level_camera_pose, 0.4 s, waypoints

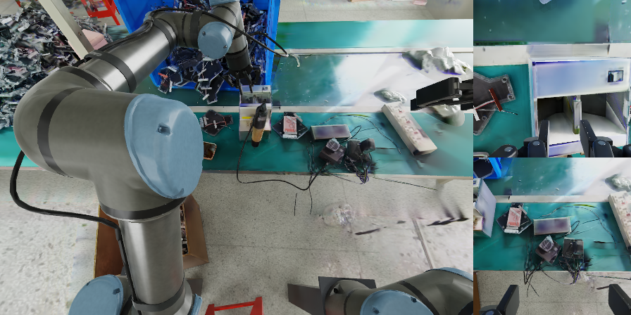R 374 311 285, 2 88 47, 100 -1 -3, 88. L 15 553 610, 21 98 -2, 98 -21 -5, 34. Camera 738, -3 87 50, 100 4 0
R594578321502588547600499497088 L504638402521598498598479495034

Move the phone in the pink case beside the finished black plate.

L499633403520598499598479495088
